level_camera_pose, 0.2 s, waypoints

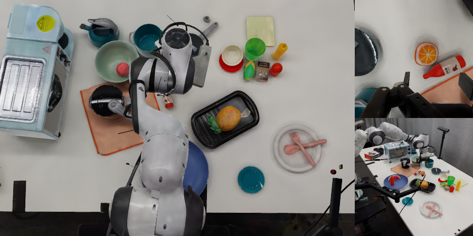R -5 1267 417, 0 100 -1, -24 -1 -97, 77. Camera 1384, 0 98 21, 100 0 0
R499817354500600499476499403077

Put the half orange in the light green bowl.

R499820354499600500478499402077
